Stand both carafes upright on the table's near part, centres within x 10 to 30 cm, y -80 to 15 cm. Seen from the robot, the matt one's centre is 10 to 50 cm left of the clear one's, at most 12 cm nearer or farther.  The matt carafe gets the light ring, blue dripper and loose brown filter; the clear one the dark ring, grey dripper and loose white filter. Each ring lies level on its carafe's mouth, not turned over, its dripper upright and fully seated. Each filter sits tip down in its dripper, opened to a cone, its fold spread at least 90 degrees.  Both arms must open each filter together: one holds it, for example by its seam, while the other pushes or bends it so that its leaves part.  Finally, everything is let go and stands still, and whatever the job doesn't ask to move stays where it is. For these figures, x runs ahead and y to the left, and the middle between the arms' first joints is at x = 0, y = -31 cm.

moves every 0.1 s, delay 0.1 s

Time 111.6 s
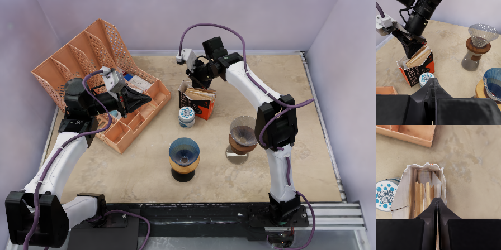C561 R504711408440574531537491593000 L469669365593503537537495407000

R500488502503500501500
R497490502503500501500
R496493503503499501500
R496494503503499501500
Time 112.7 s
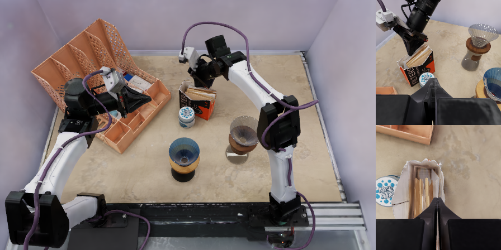C561 R506709408440573532538490592000 L469669365593503537537495407000

R499497503
R500498502
R499498501
R499498501
R499498501
hold
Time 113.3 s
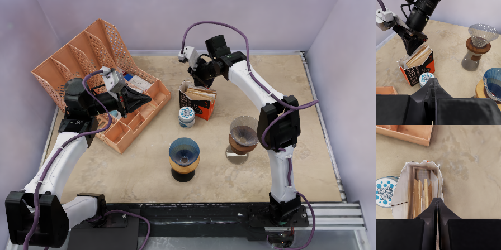C561 R505708408440573533538489592000 L469669365593503537537495407000

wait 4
R500502500
R501503500
R500505500499500500500
R500507500498500500500
R500510499
R500512499497500499500
R499515499497500499500
R499517499496500499500
R500518498496500498500
R501520497495500498500
R501520496495500498500
R502521496495500498500
R501521496495500498500
R501521496495500498500
R501521496495500498500
R501521496495500498500
R501521496495500498500
R501520496495500498500
R502520496495500498500
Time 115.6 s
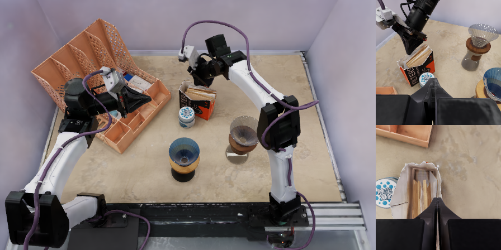C561 R505708409440573533538489592000 L469669365593503537537495407000

R502518496495500498500
R502513497496500499500
R500505497
R500500497
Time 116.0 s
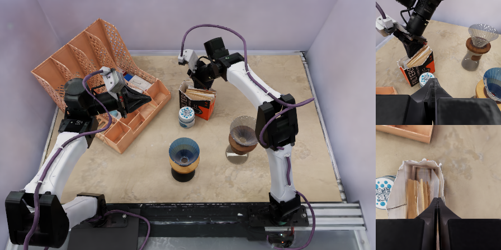C561 R505713408441575531537492592000 L469669365593503537537495407000

R500499497
R500498498
R500498498
R500498498
R500498498
R500498499
R500498499
R500498499
R499498499
R499498499
R499498499
R500498500
R500498500
R500498500
hold
R499499500
R499500500
R499501499
R499501499
R498502498
R498501497500500499500
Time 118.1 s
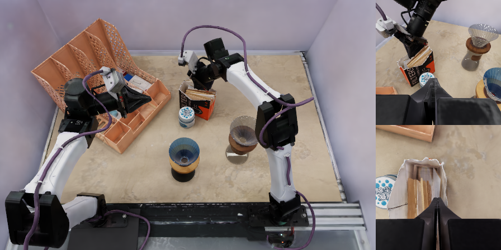C561 R506714408441575529537493593000 L469669365593503537537495407000

R498501496
R498501496
R498501495
R498501496
R498501496
R498502496
R498502496
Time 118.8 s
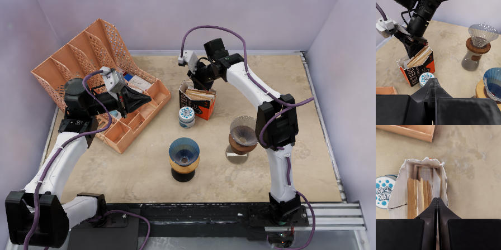C561 R505714407441575530537493593000 L469669365593503537537495407000

R499501497
R499501498
hold
R501502501
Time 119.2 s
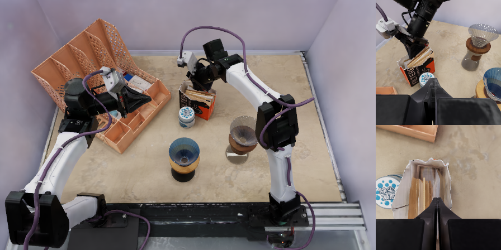C561 R505714406441575529536493593000 L469669365593503537537495407000

R501501501
R502501501
R501501501
R501501501
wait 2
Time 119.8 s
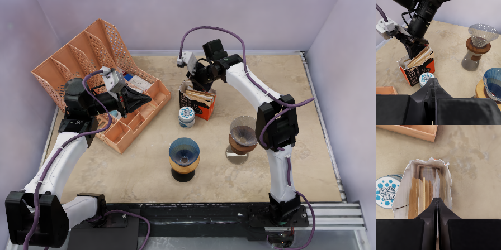C561 R505714406441575529537493593000 L469669365593503537537495407000

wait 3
R501500501
R501499500
R501498500
R501498500
R501497500
R501497500
R501497500
R501497500
R501497500
R501497500
R501497500
R501498500
R501497500
R501498500
R501498500
R501498500
R501498500
R500498500
R500498500
R500498501
R500498501
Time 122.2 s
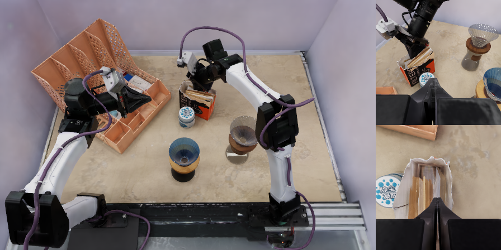C561 R505714406442576529537493593000 L469669365593503537537495407000

R500498502
R499498501
R499498501
R499498501
R499498502
R500498502
R499498501
R499498501
R499498501
R500498501
R500498501
R499498501
R499498501
R499498501
R500498501
R500498501
R500497501
R499497501501499501500
R499497501
R499497501
R499497500
R498497501501499501514
R498497501501500501507
R498498501501500501507
R498499501
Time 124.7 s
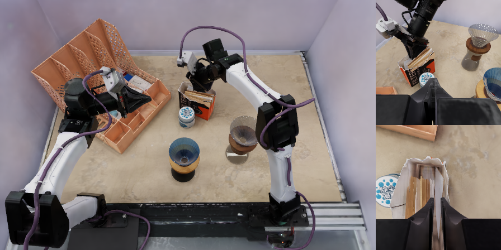C561 R505713406442576529537493593008 L469669365593503537537495407000

R499500502
R499500502
R499500502
R498500501
R498500501
hold
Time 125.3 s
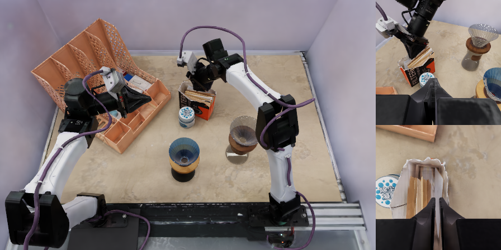C561 R505713406441575530537492593006 L469669365593503537537495407000

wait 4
R499501501
R499500502
R498500504500500501500
R498501505
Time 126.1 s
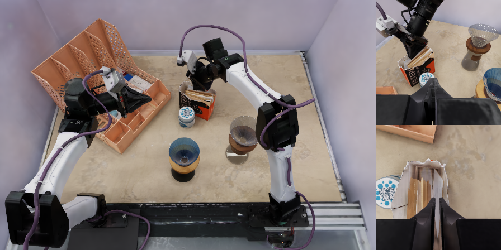C561 R505712407441575531537491593006 L469669365593503537537495407000

R497504504500500500500
R497504504
R497506503499500500500
R499503503500500500500
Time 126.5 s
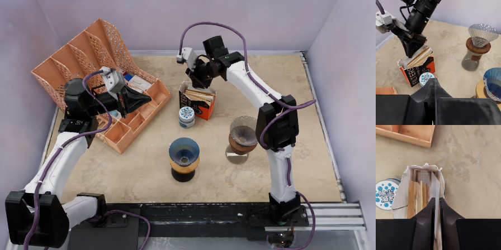C561 R504709408440573532537489592006 L469669365593503537537495407000

R499502502
R499498501500500500500
R500493501501500501500
R503495500499500502515
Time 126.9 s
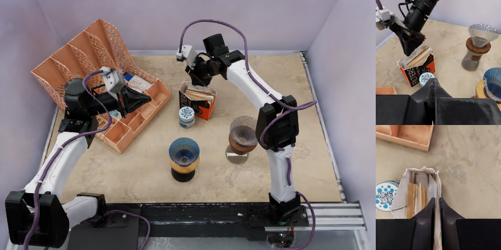C561 R503707409439572534537488592006 L469669365593503537537495407000

R505494500497500504515
R506493500494499506511
R510494501492500507500
R514497502489500508500
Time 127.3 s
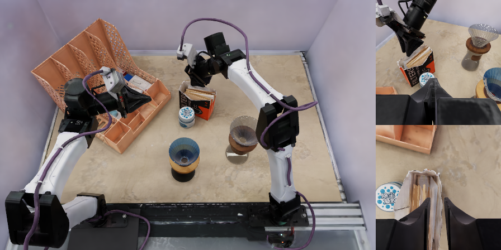C561 R503704410436569533536489593020 L469669365593503537537495407000

R515508500485500508500
R512515496483499507500
R508522493481499507500
R506529492483499504500
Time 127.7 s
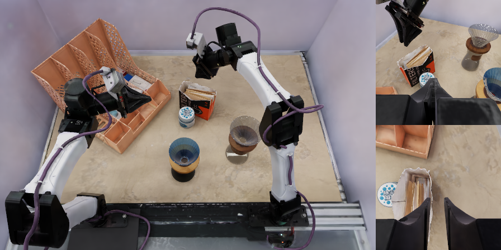C561 R507698412430564531537496593020 L469669365593503537537495407000

R504531494485499503500
R503528495488500501500
R503526496490500500500
R503524496491501499500
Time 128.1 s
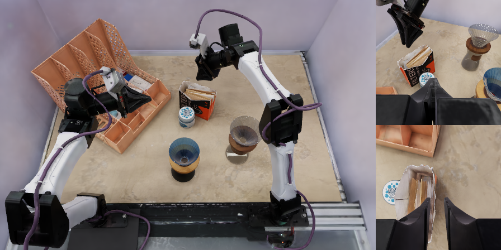C561 R508700411427563525536504593020 L469669365593503537537495407000

R503523497492501499500
R503523497492501499500
R504523497492501499500
R503523497492501499500
R503522497492501499500
R503519497493500499500
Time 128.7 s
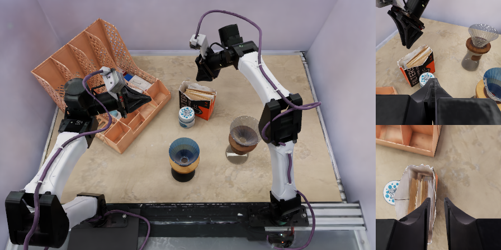C561 R508702411427564524536506593020 L469669365593503537537495407000

R503513496495500499500
R501504497
R500498498
R499497499
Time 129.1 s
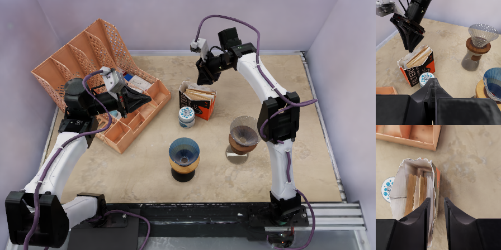C561 R509707411428566521537511592020 L469669365593503537537495407000

R499496499
R500497499
R500497499
R500497500
R500497500
R500497500
R500497500
R500497500
R500497500
R500497500
R500497500
R500497500
R499497500
R500498500
R500498500
R500500500
R500503500500500500500
R500506500499500499500
R500509500
R500512500498500499500
R500516499497500499500
R500518499496500499500
R501520497496500498500
R501519496495500498500
R501520495495500498500
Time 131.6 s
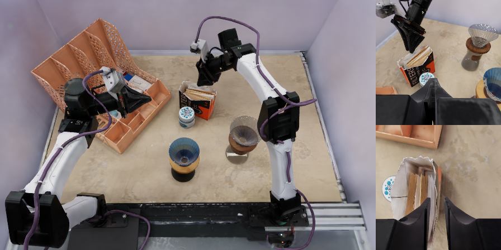C561 R509708410428567520537513592020 L469669365593503537537495407000

R501517496496500498500
R501517496496500498500
R501514497497500499500
R500513498
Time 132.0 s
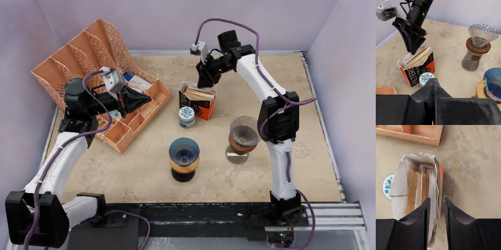C561 R509710409428567518537514592020 L469669365593503537537495407000

R500512498
R500509500
R500508500
R499508501
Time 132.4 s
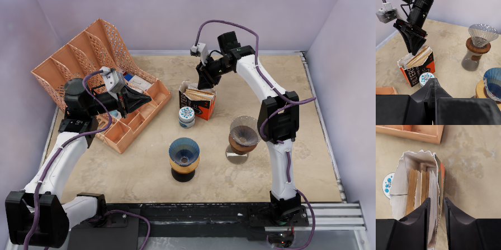C561 R509711408429568517537515592020 L469669365593503537537495407000

R499507501
R499505502
R499505502
R499504501
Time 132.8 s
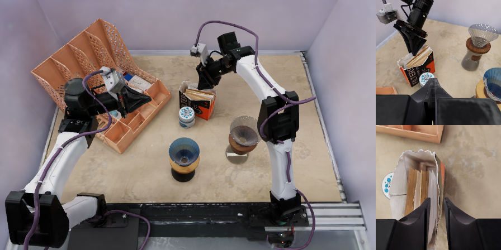C561 R509712408429568517537515592020 L469669365593503537537495407000

R500504501
R500505500
R500505500
R500505500
R500504500
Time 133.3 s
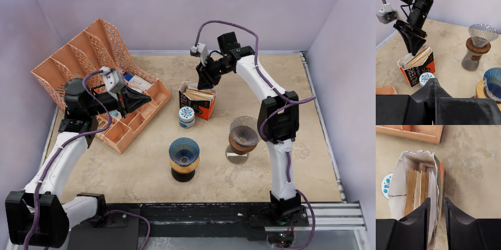C561 R509712408429568517537515592020 L469669365593503537537495407000

R500502500
hold
hold
hold
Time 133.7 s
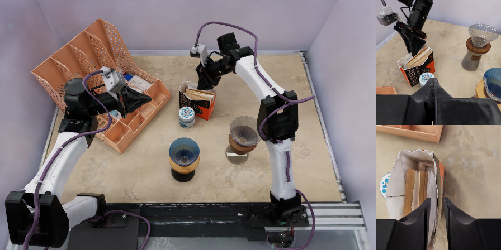C561 R509713408429568517537516592020 L469669365593503537537495407000

hold
R500499500
R500500500
R500502500
R500504500499500499500
R500506501
R501508501
R501508502498501499500
R501507503
R501505504
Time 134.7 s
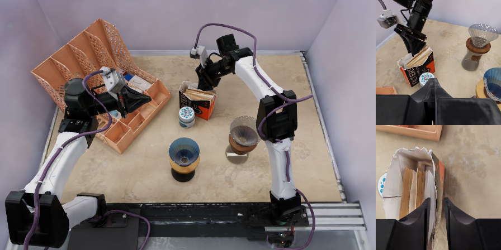C561 R509716408429569516537517591020 L469669365593503537537495407000

R502503506
R502499506
R503495507
R503492507
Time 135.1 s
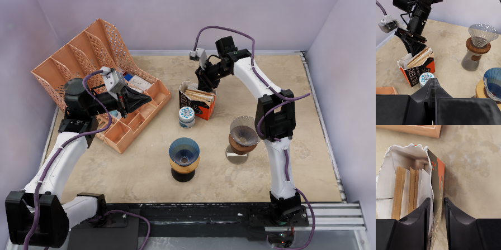C561 R509719408430570514537519591020 L469669365593503537537495407000

R503491506
R503491505
R503492504
R504490505502501500500
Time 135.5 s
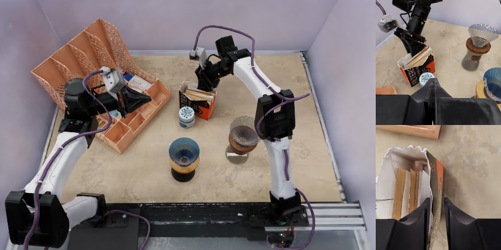C561 R509718409430570515537519591020 L469669365593503537537495407000

R504489505503501501500
R504491504
R503490503
R502489503503501501500
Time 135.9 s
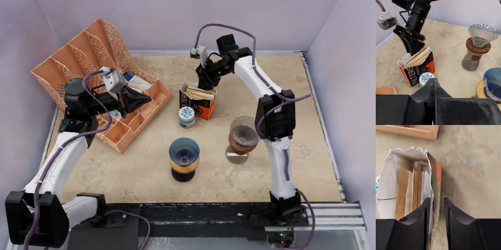C561 R510717410430569516538518591020 L469669365593503537537495407000

R502487503503501501500
R502487503504501501500
R502486503504501501500
R502486503504501501500
R502487503504501501500
R502487503504501501500
R502486503504501501500
R502487502504500501500
R501488501503500501500
R500490500
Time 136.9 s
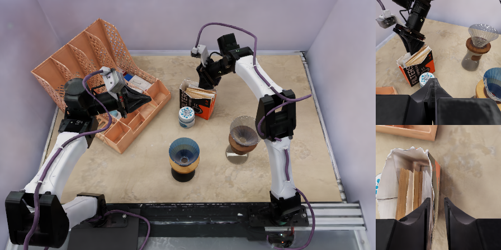C561 R510716411429569517538517591020 L469669365593503537537495407000

R500494500
hold
R500504499
R500505499
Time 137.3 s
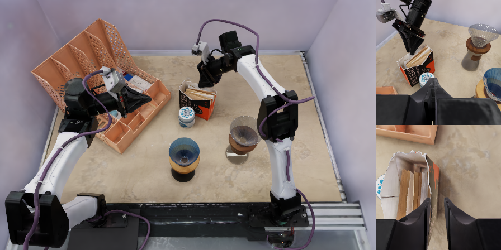C561 R510712411429568519538515591020 L469669365593503537537495407000

R500505499
R500504499
R500504499
R500504499
R500504499
R500504499
R500504499
R500504499
R500504499
R500504499
R500504499
R500503499
R500503499
R499503499
R499503500501500499500
R499502501
R499502501503500498500
R499501501505501498500
R498501499507501497500
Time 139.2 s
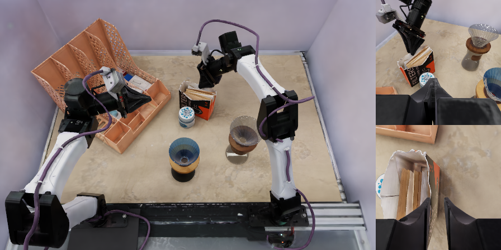C561 R510714411429568518538515591020 L469669365593503537537495407000

R498495499509501497500
R499491499511501496500
R499491498510502495500
R499492497510502494500
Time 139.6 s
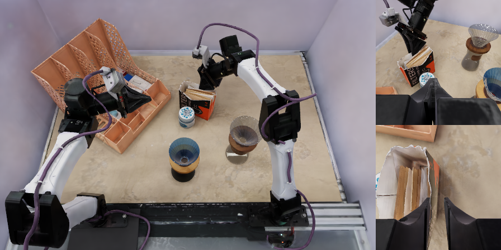C561 R511715410429567521538512592020 L469669365593503537537495407000

R498492496509501494500
R499493496507501495500
R499493495506501495500
R499493496504501496500
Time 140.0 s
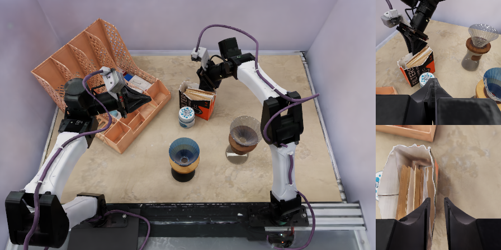C561 R510715409430567524538507592020 L469669365593503537537495407000

R500493496504501496500
R500493497503501496500
R500493497503501497500
R500493497503502497500
R500493497503502497500
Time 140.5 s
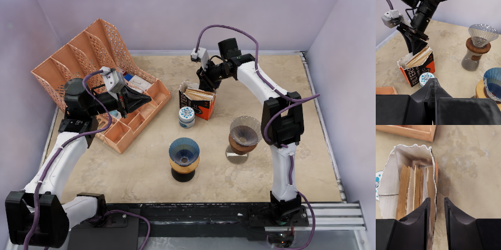C561 R510715409430567524538506592020 L469669365593503537537495407000

R500494497503501497500
R499494499502501498500
R499494501
R500494501
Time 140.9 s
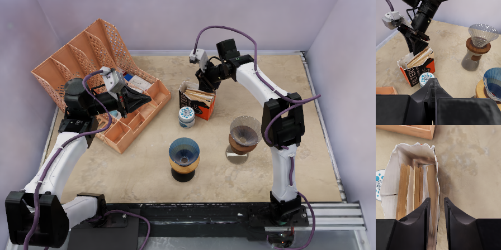C561 R510715408433569526539503592020 L469669365593503537537495407000

R500494501
R500494501
R500495501
R499495501
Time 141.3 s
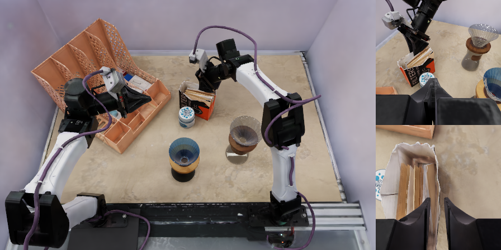C561 R511714408433570526539503592020 L469669365593503537537495407000

R499496502
R499497502
R499497502
R499497502
R499497501
R499498501
R499497501
R499498502
R499498502
R499498501
hold
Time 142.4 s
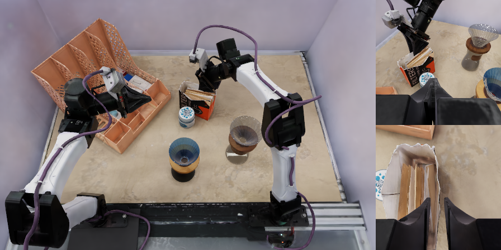C561 R511714408433569527539502592020 L469669365593503537537495407000

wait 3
R500500500
R500502501
R501503501
R501504502499500500500
R501505502
R501506503
R502507503
R502508504499501500500
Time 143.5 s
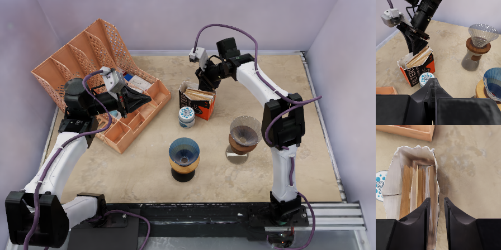C561 R510713408433569527539502592020 L469669365593503537537495407000

R503510505
R504511506
R504511507
R503511506
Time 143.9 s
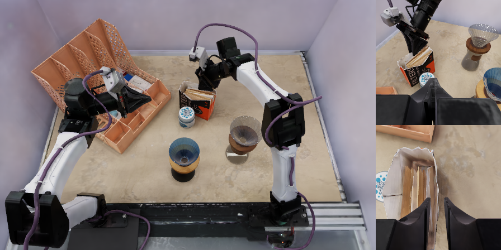C561 R510712409432568528539501592020 L469669365593503537537495407000

R502513504
R501516500497500499500
R501517498496500499500
R500516497496500499500
R499516495496500499500
R499515495496500499500
R500514495497500499500
R501513495497500499500
R501512495497500499500
R501511495497500499500
R502511496
R502511496
R502511496
R501511495
R501511495
R501510496
R502510496
